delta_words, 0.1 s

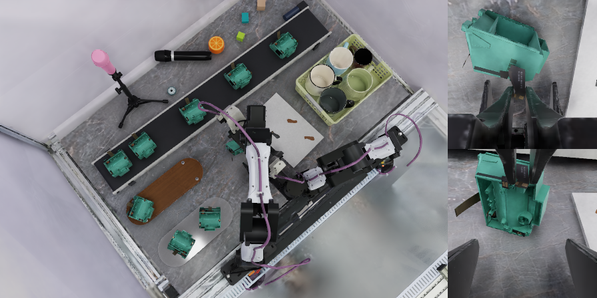R 103 1361 239, -69 1 72, 72 -3 69, 83. L 73 1307 270, -24 95 22, 71 2 70, 9. Camera 1402, 0 98 19, 100 0 0

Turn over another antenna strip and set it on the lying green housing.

R right 0 tipaway 0 open 1 L down 4 away 2 tipaway 0 close 4
